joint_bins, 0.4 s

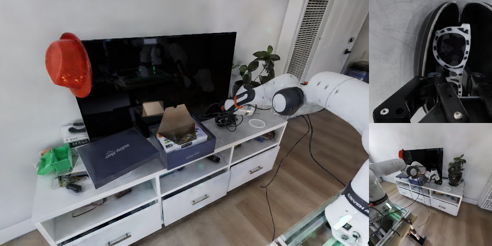R joints -14 85 -1 -47 12 158 65, 831 -204 40, 45 -2 -89, 89 3 45, 27. Camera -36 621 743, 74 -40 -54, -47 -88 1

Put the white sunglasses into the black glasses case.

128 128 129 129 129 127 128 0
